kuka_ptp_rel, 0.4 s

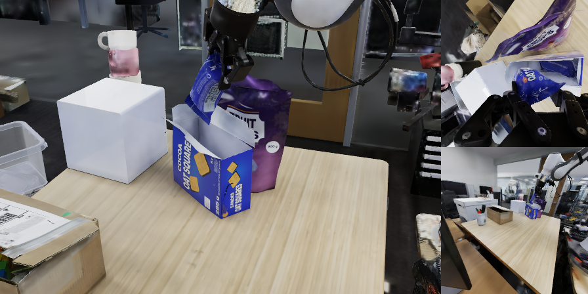R joints -1 -12 -17 -137 -34 147 -34, 527 -210 260, 30 -38 -88, -58 65 -48, 51. Camera 318 580 532, 22 -86 -46, -97 -25 0

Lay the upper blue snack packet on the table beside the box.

PTP_REL {A1 -0.40, A2 -6.20, A3 4.88, A4 -3.78, A5 -2.66, A6 -2.23, A7 5.49}
GRIP(49.9)
